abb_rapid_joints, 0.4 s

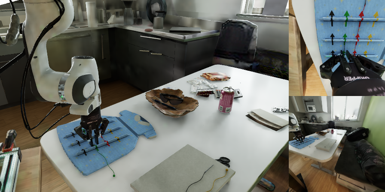R joints 13 20 14 -151 -29 171 131, 342 223 25, 0 0 -100, 97 23 0, 20. Camera 277 -510 572, 32 84 -44, 93 -36 0
MoveAbsJ [13.1,20.3,14.2,-150.6,-28.6,170.6,130.9], vmax, fine, tool0;
g_MoveTo 20.2;

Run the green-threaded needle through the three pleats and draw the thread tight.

MoveAbsJ [14.2,21.4,13.1,-150.1,-28.9,171.2,131.3], vmax, fine, tool0;
g_MoveTo 19.8;
